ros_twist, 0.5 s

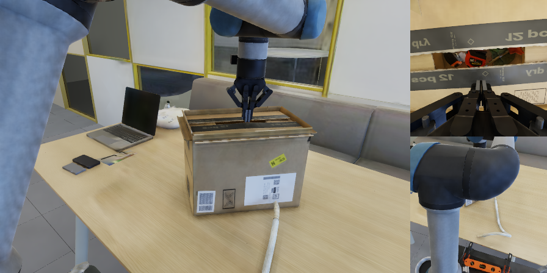R 652 232 293, -2 1 -100, 73 -68 -2, 1. Camera 42 -190 538, 66 64 -39, 69 -72 0

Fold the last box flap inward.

twist: {linear: {x: -0.105, y: -0.037, z: 0.137}, angular: {x: 0.00, y: 0.00, z: 0.00}}
gripper: {position: 0.081}
